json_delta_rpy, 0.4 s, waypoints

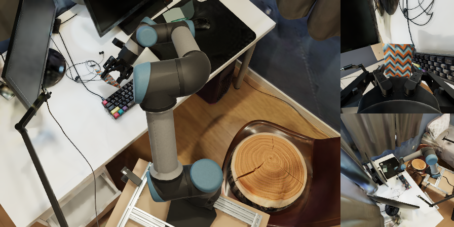R 523 -233 150, 28 83 -48, -44 -33 -84, 78. Camera -20 354 1603, 16 -35 -92, -91 -41 0

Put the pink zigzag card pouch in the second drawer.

{"arm": {"position": {"x": 16.9, "y": 136.4, "z": 29.6}, "rotation": {"roll": 27.0, "pitch": 21.6, "yaw": -7.2}, "grip": 0.70}}
